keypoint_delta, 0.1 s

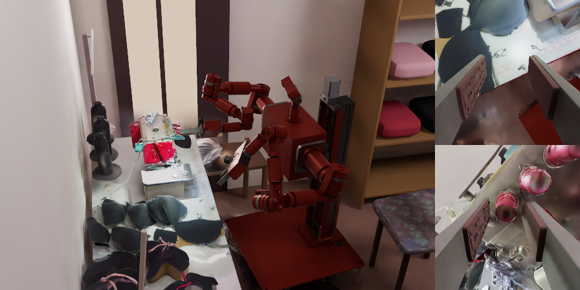R -160 1305 2062, -98 0 -20, -14 70 70, 29. L 19 1320 1736, -55 82 14, 24 -1 97, 39. Base. Head -12 31. Camera 1521, 0 55 83, 100 0 0

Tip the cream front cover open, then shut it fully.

R517502504500496497499502503 L500500500499500496501500505 B500500500 E501499
